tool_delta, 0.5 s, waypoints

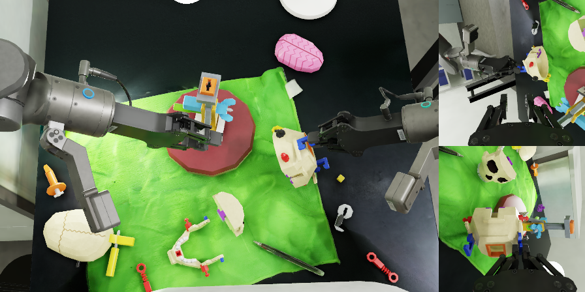R 149 759 253, -88 48 1, -46 -85 27, 5. L -17 637 211, 84 54 -5, -53 84 6, 27. Camera 891, 0 95 31, 100 0 0

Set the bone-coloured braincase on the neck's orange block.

R526519516458504554495 L504495499501500504501
